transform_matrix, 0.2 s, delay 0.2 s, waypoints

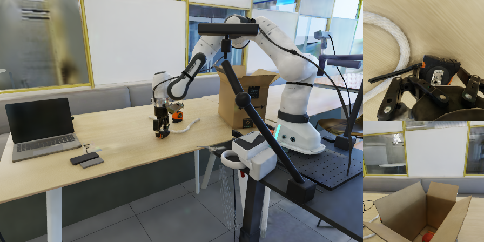R 483 426 11, -2 0 -100, -62 78 2, 84. Camera -585 926 496, 81 -48 -33, -51 -86 0
matrix: -0.781 -0.624 -0.020 0.483 -0.624 0.781 0.005 0.426 0.012 0.016 -1.000 0.011; gripper: 0.084

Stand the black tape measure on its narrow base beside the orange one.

matrix: -0.782 -0.624 -0.010 0.490 -0.624 0.782 -0.001 0.429 0.008 0.006 -1.000 0.004; gripper: 0.044
